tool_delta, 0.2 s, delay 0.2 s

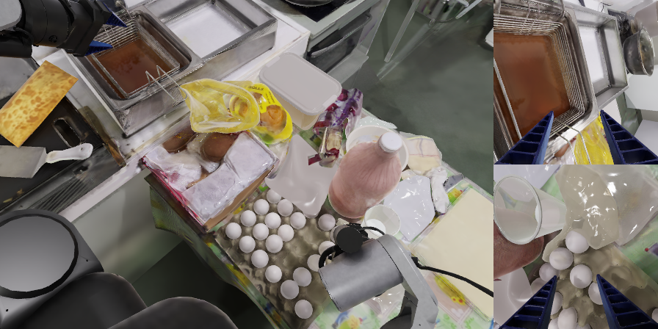R 230 722 169, 27 91 32, -9 35 -93, 55. L -308 483 612, 34 66 67, 70 -65 29, 64. Camera 821, 0 88 48, 100 0 0

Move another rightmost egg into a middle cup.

R518505508504499555499 L500500500500500500501
